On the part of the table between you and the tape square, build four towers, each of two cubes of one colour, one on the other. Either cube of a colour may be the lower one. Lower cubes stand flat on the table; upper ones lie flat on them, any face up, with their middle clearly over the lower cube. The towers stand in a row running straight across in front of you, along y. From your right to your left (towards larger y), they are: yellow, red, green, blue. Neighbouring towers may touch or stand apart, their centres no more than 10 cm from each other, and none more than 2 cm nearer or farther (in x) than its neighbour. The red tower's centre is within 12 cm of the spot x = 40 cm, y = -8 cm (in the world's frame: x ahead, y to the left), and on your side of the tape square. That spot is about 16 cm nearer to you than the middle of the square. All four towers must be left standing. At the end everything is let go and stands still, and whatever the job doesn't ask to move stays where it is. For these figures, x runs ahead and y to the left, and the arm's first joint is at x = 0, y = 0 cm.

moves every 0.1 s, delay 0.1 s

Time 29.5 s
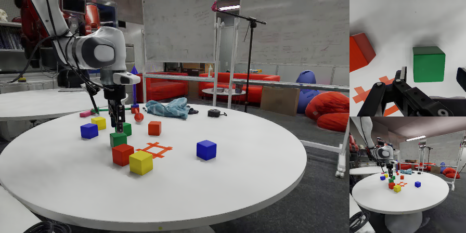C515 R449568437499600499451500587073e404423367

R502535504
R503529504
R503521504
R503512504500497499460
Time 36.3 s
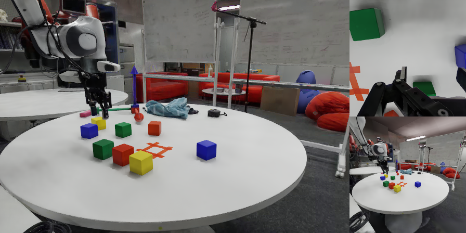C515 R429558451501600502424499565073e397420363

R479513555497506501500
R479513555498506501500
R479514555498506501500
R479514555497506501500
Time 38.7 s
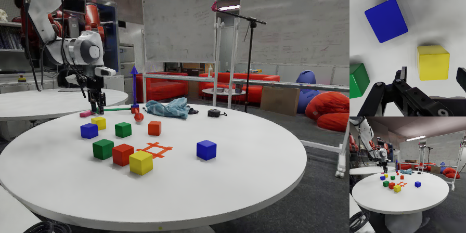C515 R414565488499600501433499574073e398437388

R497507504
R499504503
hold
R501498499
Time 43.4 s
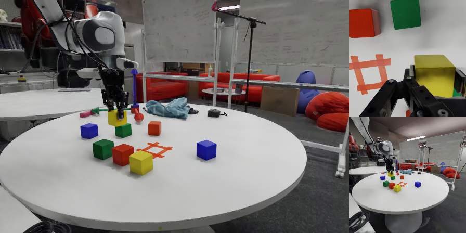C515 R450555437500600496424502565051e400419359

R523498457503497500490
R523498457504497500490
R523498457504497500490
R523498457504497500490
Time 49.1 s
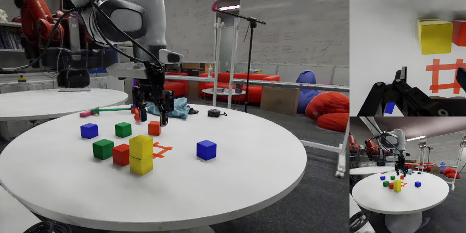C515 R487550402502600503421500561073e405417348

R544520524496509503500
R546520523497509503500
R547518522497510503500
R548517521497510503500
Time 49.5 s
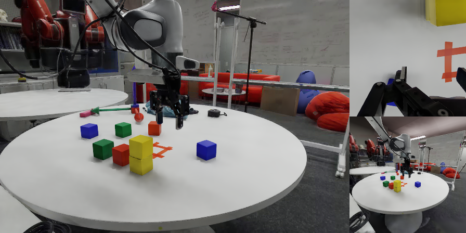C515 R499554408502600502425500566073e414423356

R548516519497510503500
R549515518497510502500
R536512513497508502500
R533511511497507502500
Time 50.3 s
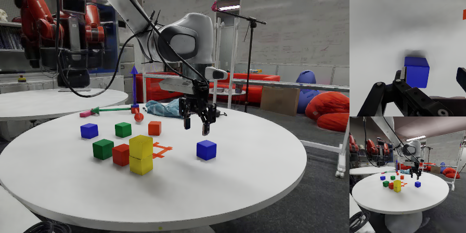C515 R520561416501600502434500575073e428436366

R515509504497505502500
R513508503498504502500
R512508503498504502500
R511507502497504502500
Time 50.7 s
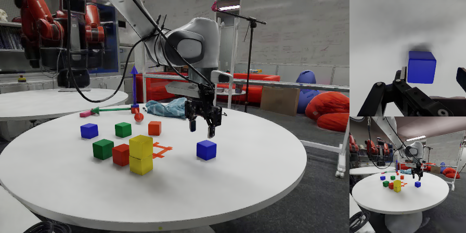C515 R524564417501600502435499576073e431440368

R510506502497504502500
R510506503497504502500
R509505502497504502500
R507504502497503502500
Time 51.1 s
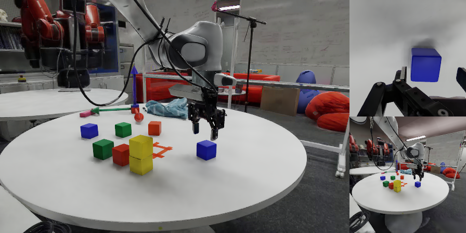C515 R526566417501600502437499577073e433442368

R504502501497503502500
R502500501498503502500
R501499500498503502500
R501499500498502502500
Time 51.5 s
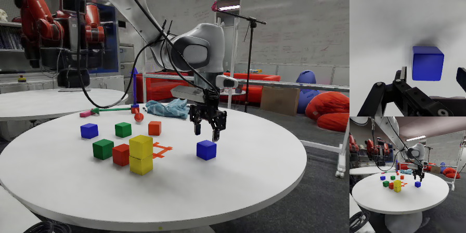C515 R528567418501600502437499578073e434444369

R501499500497502502500
R501499500497502501500
hold
hold
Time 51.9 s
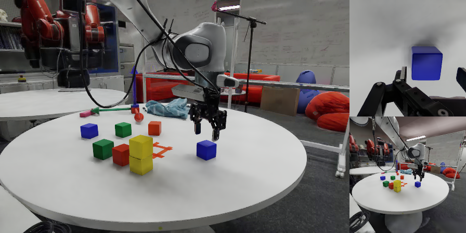C515 R528566418499600501439499579073e435444369

hold
hold
hold
hold
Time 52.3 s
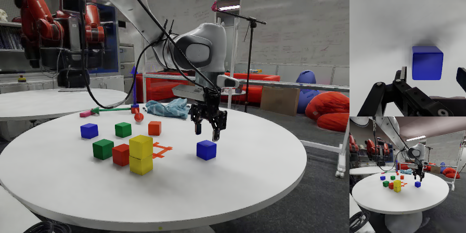C515 R528567418499600500439500580073e435445370

hold
hold
hold
hold
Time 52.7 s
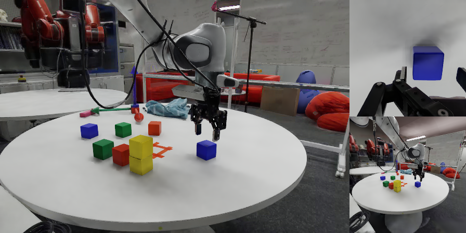C515 R528567418500600499439501579073e435445370

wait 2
R501510501
R503521502501501500500
R504530502
R507536504
R508531506
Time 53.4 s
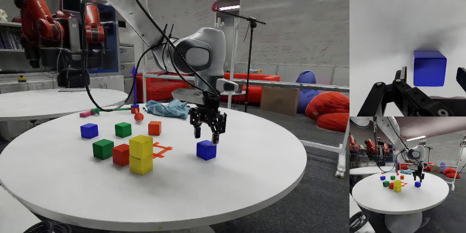C515 R527571417498600498439501579073e436447371

R509523507503501499500
R508514507503501499460
R508507508504501498460
R507503508504501498460
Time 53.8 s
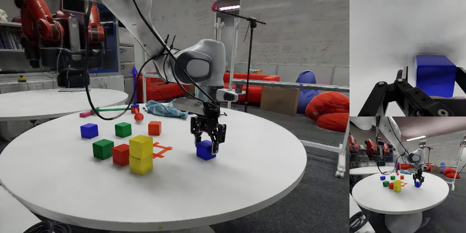C515 R528577417498600496439502579060e438451373

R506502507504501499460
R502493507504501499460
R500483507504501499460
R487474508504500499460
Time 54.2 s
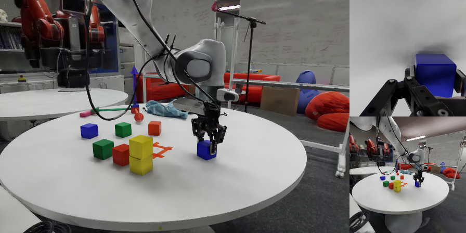C515 R528577417499600497439502579050e437450373

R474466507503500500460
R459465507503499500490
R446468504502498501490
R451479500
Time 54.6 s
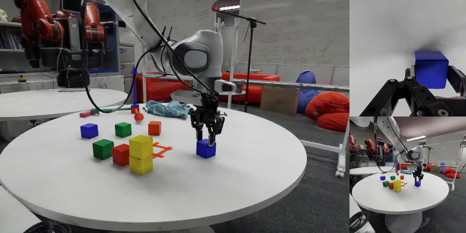C515 R526570420500600499439501579047e434446372

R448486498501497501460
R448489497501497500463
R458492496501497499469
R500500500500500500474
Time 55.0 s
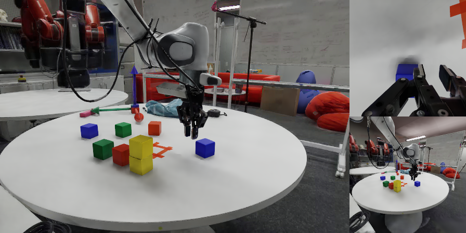C515 R514566422498600499437500578022e428439370

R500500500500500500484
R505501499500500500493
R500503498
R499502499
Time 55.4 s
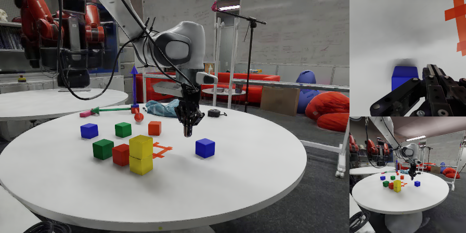C515 R513565422499600499437500578000e427437370

R499502499
R499502499
R507502499500500500540
R514503499500501499540
R523503499500502499540
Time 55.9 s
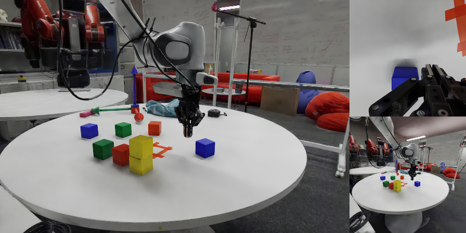C515 R513565422499600499437500578008e427438370

R527504499500502500540
R527504499500502500540
R520504499500501501540
R516503501500501501534
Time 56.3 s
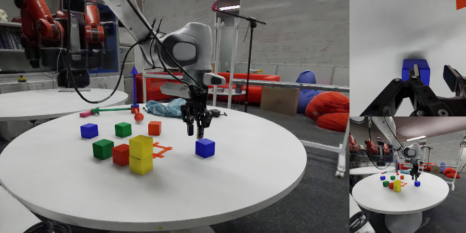C515 R520566421500600499439500579043e430441370

R513502502500501501525
R512501502500500501517
R512501502500501501508
R512501501
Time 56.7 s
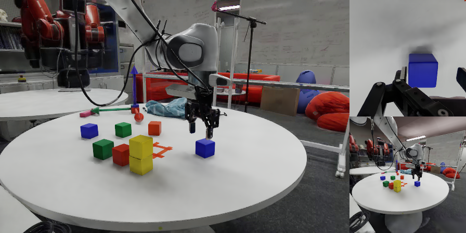C515 R524566421500600499439501580073e432443371

R512502501
R511502501
R508501501
R505501501
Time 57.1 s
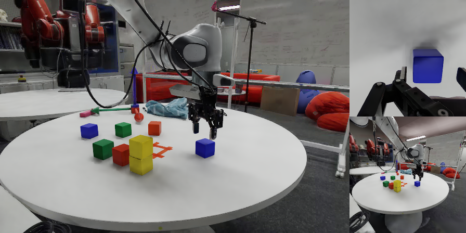C515 R526567421500600499440501580073e434445371

R502500501
hold
hold
hold
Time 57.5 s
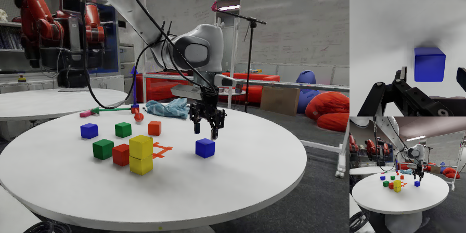C515 R527567421500600499440501580073e434446371

hold
hold
hold
hold
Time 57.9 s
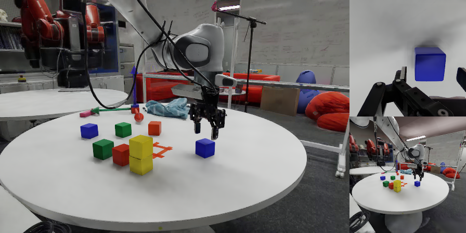C515 R527567421499600499440501580073e435446371

hold
hold
hold
R502511502
R503522503
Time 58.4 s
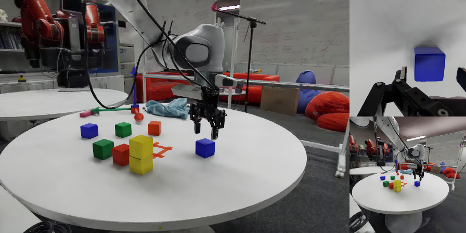C515 R527567421499600499440500580073e435447372

R505530503
R506535504
R507529505
R508520505502500498500
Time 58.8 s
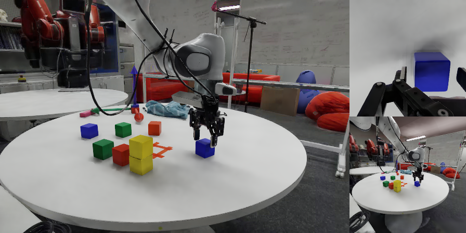C515 R527574421497600498440500580073e437450373

R507511505502500497460
R507504504502499497460
R506501504502499497460
R505500504502499498460
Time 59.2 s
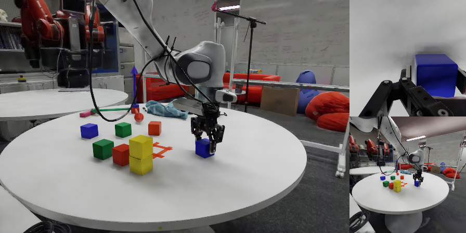C515 R528578421497600498440500580051e438453374

R505500503502500498460
R504501503502500498460
R504501503502500498460
R503500503502500498460
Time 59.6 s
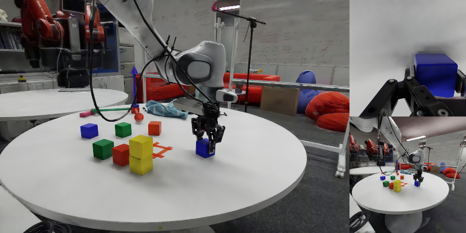C515 R528578421498600499440500580050e438453374

R500491502
R497481502
R485470504500499500490
R474460506
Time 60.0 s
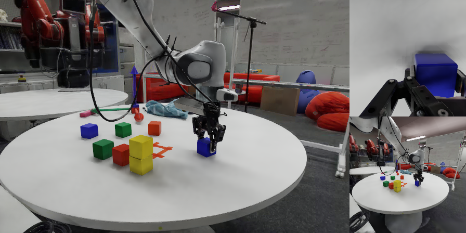C515 R529577423500600500440499580050e437452374

R459461507499497500490
R445466506498497501490
R451477500497498502490
R448484497497498501490
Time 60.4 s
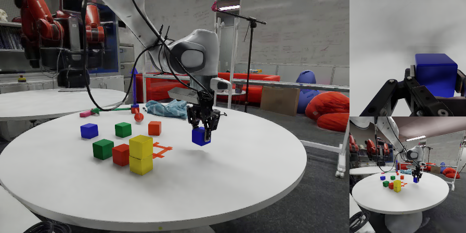C515 R521568429499600502437498578050e433446373

R448488495497499500490
R458491493
R455490495497500499490
R452488497497499499490
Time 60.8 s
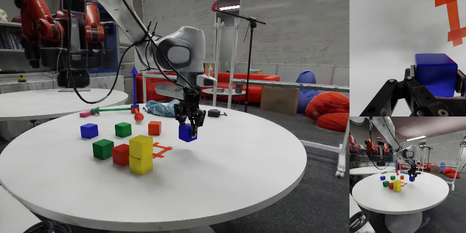C515 R512567430498600502435497576050e428441373

R447488498497499499490
R443487499497498498490
R441487498498498498490
R441486496498498498490
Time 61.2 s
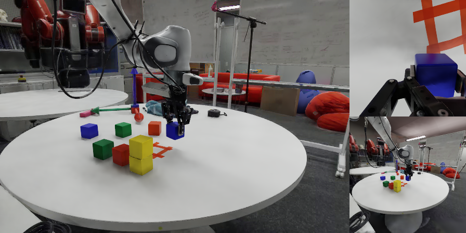C515 R500566433498600501432497573050e423436372

R441486494498499498490
R441486492498499498490
R442487491498498498490
R441487490498498498490
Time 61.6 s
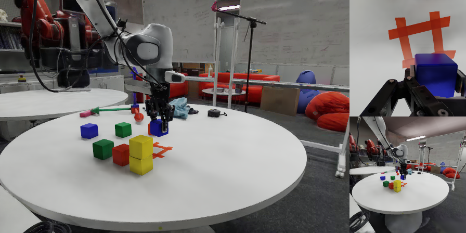C515 R484564436498600501429498570050e415430370

R442488489498498498490
R442488489
R443488488498499498490
R443488487498498498490
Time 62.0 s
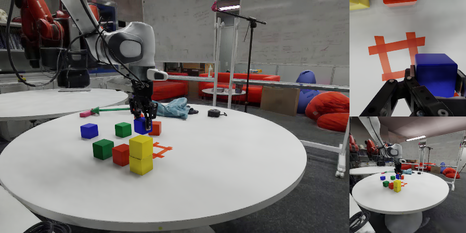C515 R471563437498600501427498568050e409426368

R443488486499498498490
R444488485499498498490
R444488483499498498490
R444488483
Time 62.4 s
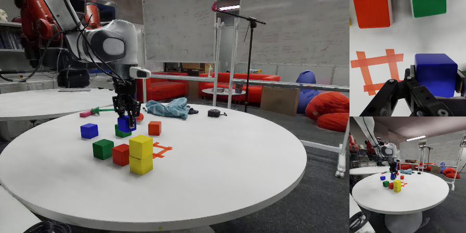C515 R456562438498600501424498565050e403422364

R444489482499498498490
R445489481
R446495480499498498490
R447500479499498498490
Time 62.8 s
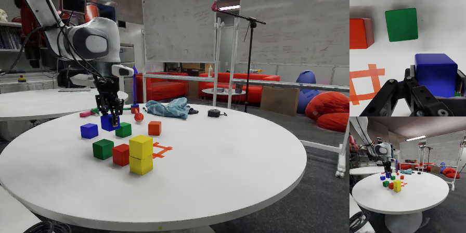C515 R442560437497600500422498562050e398419360

R456511480499498498490
R465517481
R475520483499499498490
R484515485
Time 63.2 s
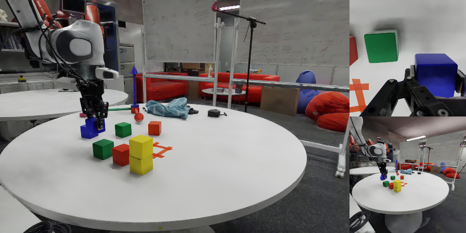C515 R430563434497600500419498559050e395418358

R490515488
R493515490
R494516491
R494516492499500498490
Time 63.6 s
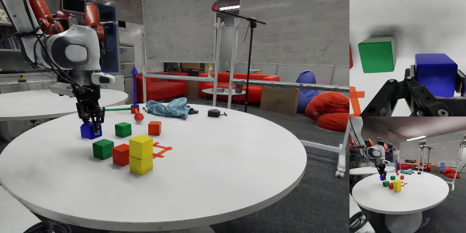C515 R428567433498600501419498558050e395418360

R494515492
R494513492
R494512492
R494512492
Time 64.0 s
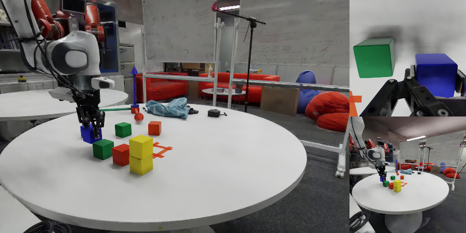C515 R427571433498600501419498558050e396420363

R494509492
R495506492
R495503492
R495502493
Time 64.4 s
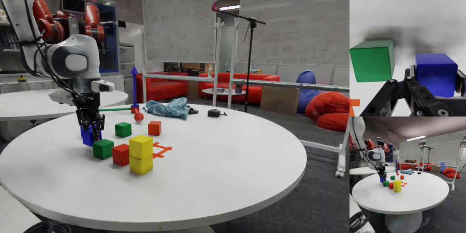C515 R427573433498600501418498558050e397420365

R495501493
R495501493
R495501493
R497500494
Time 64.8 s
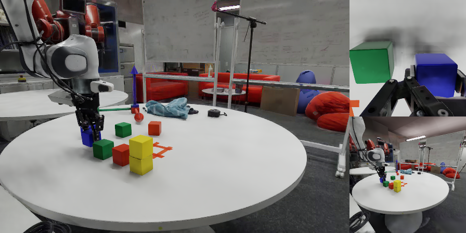C515 R426574432499600500418499558050e397421365

R499499495
R502498497
R502497498
R502496499
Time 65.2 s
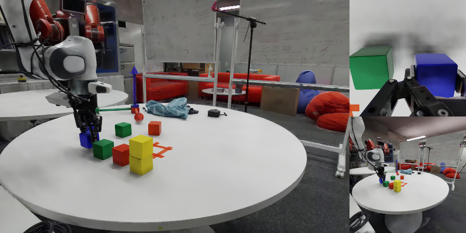C515 R426574431499600499419500558050e397420365

R500496500
R500497500
hold
hold
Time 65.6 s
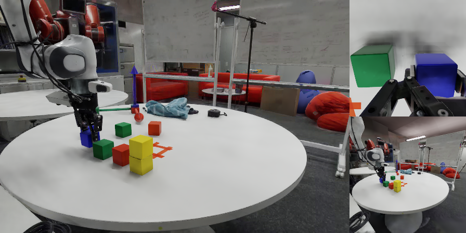C515 R426573431500600500419500559050e396420364

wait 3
R500506500
R501512500
R501516501
R502519502
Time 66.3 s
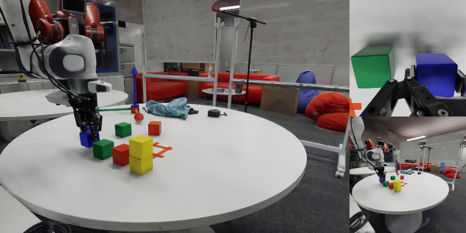C515 R426574430500600500419500559050e396420364

R503518503
R503517504
R503512505501499500515
R503509506501499500515
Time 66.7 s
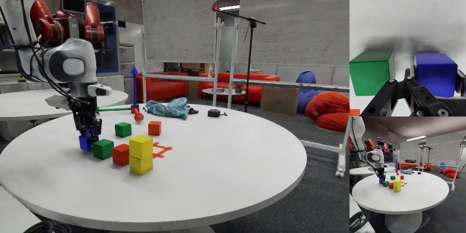C515 R425577429499600499419500559050e397421366

R504497506501499500515
R504486506501499500509
R502468508
R500452509
